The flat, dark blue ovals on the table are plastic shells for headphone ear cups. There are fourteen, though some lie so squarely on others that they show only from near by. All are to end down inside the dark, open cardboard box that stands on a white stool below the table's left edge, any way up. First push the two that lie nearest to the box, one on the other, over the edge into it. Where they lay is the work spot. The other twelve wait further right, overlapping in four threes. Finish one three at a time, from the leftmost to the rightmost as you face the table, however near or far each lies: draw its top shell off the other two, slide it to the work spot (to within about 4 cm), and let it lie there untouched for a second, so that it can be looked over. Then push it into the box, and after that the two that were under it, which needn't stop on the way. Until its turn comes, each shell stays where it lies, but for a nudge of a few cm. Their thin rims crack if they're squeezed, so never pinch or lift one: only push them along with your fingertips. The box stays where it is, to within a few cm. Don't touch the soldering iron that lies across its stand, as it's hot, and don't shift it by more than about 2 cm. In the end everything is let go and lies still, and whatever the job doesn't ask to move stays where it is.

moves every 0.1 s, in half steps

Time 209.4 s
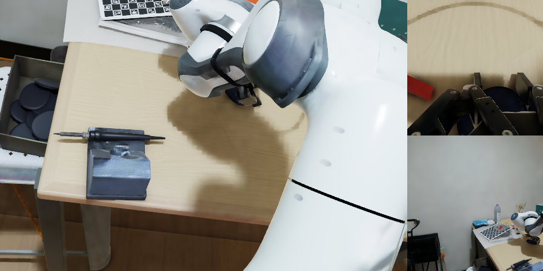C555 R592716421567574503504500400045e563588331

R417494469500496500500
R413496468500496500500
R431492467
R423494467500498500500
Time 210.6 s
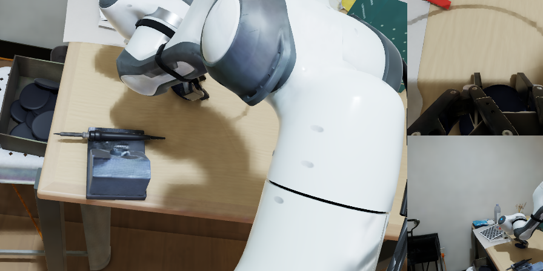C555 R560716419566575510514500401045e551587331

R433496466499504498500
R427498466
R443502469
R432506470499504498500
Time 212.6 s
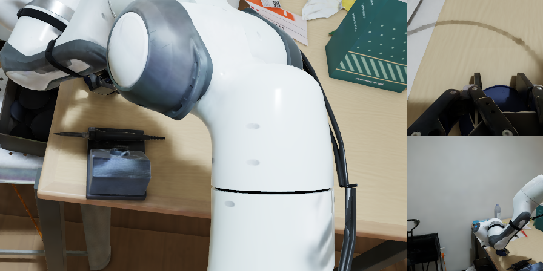C555 R513716415567573513519500402045e528595332

R392524462497512505500
R401522463498512507500
R417524467498512507500
R433522472498512507500
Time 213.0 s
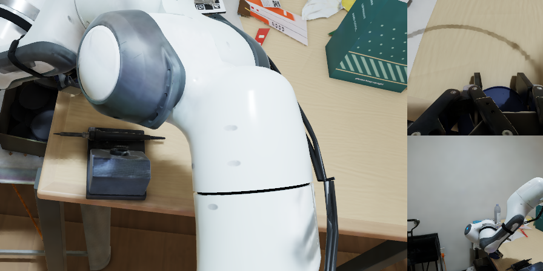C555 R499716412566574513519501402045e522599331

R442524474497512505500
R448524474497512505500
R459524477497512505500
R461524476497512505500
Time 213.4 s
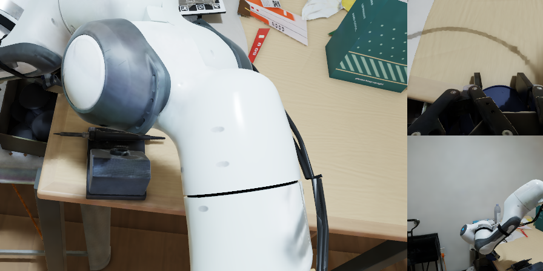C555 R493716412566574513518501402045e519602330

R465522475495512506500
R465524475495510506500
R470524476495510506500
R470524476495510506500
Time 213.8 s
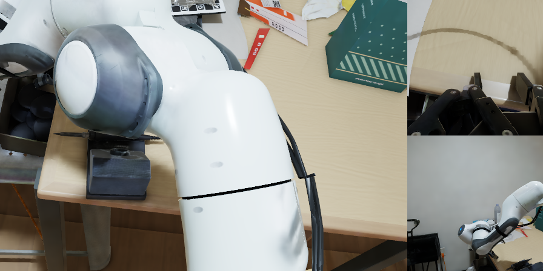C555 R490716411566574512517501401045e517604330

R470524476495510506500
R469522474495508506500
R472522475495508506500
R478522475495508504500
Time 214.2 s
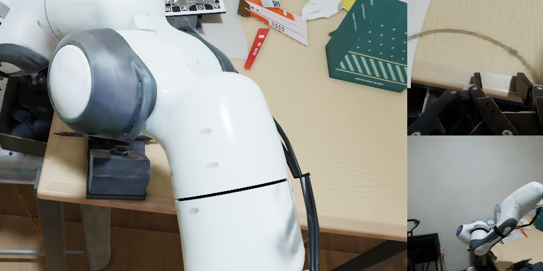C555 R488716411565575512517501401045e516605329

R484526476497508503500
R487526477497508503500
R489524478495508504500
R500500500500500500500
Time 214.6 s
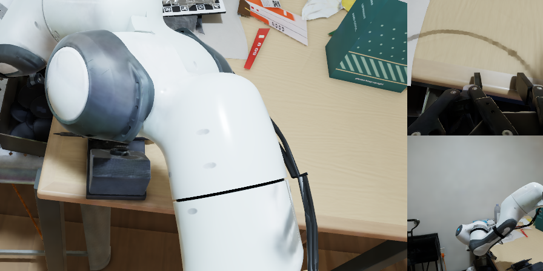C555 R487716411566575512516501401045e515605329

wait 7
R500476500
R500452500498502501500
R502414499495502512506
R508378498492502523506
R515364493490504536516
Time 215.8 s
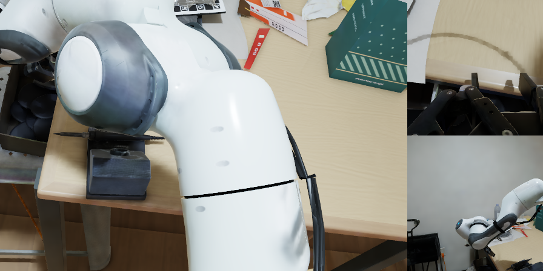C555 R485709414560579511516501401053e519601329

R520364483489502545511
R526376475490500549520
R527388467490500549511
R527398458489500547520
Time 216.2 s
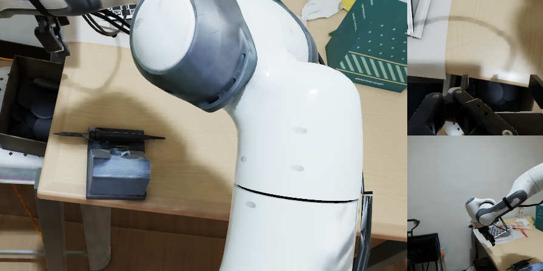C555 R485691416537593507515501401073e534584329

R525404457489500547511
R521420458491498538515
R519432461493498531506
R514458462495498518505
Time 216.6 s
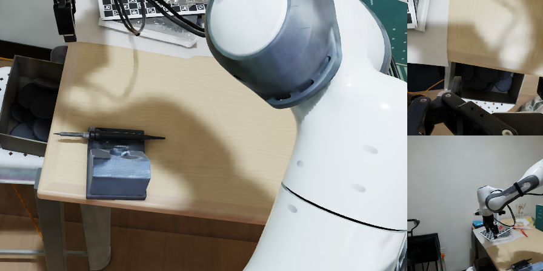C555 R487680416516599504515501401089e547575325

R509476462496500507500
R506488465
R503492468
R504490474
